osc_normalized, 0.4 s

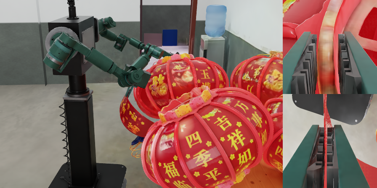R 260 -59 306, -39 -4 -92, 90 21 -39, 3. L 582 448 365, 77 -59 -26, -48 -79 37, 14. Camera 520 -1777 943, -10 93 -34, 99 10 0

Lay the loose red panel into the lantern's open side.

[-0.069, 0.241, 0.261, 0.105, 0.233, -0.313, 1.00, 0.000, 0.000, 0.000, 0.000, 0.000, 0.000, 1.00]
